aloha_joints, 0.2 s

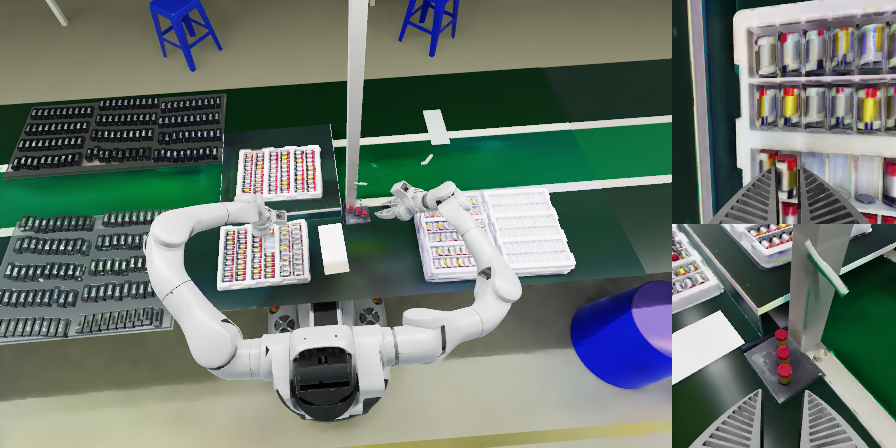R joints -51 -67 -32 -99 35 -44 52, 590 -244 114, 37 54 -76, 82 -57 0, 32. L joints -26 36 136 -101 -51 42 -26, 575 203 41, 25 0 -97, -97 -1 -25, 17. Camera -183 -22 1393, 49 -3 -87, -8 -100 -1
[-0.461, 0.633, 2.373, -1.757, -0.885, 0.728, -0.458, 0.14, -0.888, -1.175, -0.555, -1.725, 0.607, -0.767, 0.910, 0.27]

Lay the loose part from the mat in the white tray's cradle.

[-0.450, 0.631, 2.372, -1.753, -0.882, 0.725, -0.451, 0.11, -0.888, -1.175, -0.555, -1.725, 0.607, -0.767, 0.910, 0.27]
